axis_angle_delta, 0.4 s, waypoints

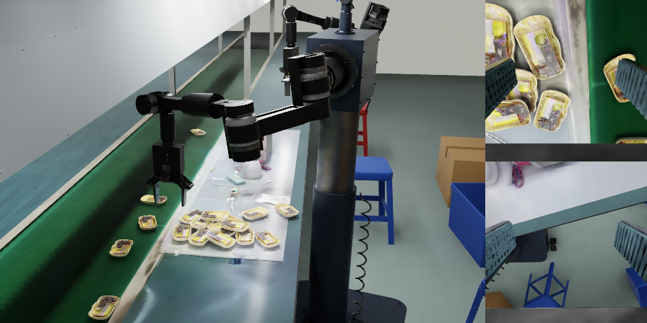R 360 -437 312, -4 2 -100, -3 -100 -2, 84. L 506 411 111, 1 2 -100, 99 12 1, 84. Base. Camera -321 1821 851, 35 -87 -34, -93 -37 0

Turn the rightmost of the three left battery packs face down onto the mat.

right position: 0.0 0.0 0.0; rotation: 0.48 0.48 0.73 0.1
left position: 7.7 -2.2 -2.0; rotation: -0.01 0.00 1.00 26.8
base: 0.0 0.0 0.0
